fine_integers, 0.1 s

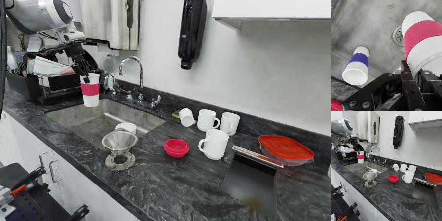R 492 253 184, 21 -23 -95, 80 60 3, 8. Camera 29 -464 378, 80 47 -38, 53 -84 9
49233,25286,18432,12787,25360,-1645,775

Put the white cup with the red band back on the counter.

44034,24436,18902,13041,24894,-1673,56
